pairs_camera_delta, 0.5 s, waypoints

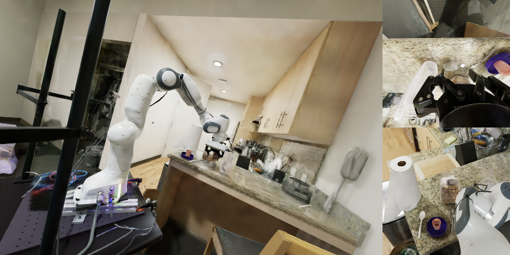R 166 235 963, -15 89 44, -89 -31 33, 72. Camera 344, 30 -95 -8

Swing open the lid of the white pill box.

position x=+0 y=-2 z=+2 rotation rx=+0.1 ry=+0.0 rz=-0.1 grip=-1
